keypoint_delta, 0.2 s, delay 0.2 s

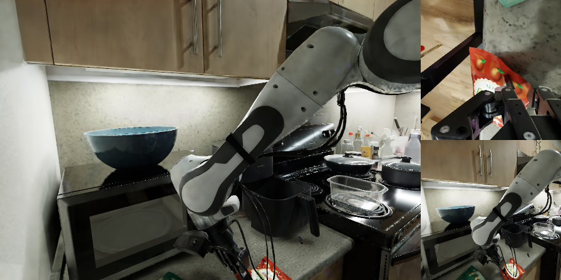R 72 439 474, 46 88 -16, -52 41 75, 20. Camera 468, 0 15 99, 100 3 0

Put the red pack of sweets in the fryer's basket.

R501485499491508514512491484
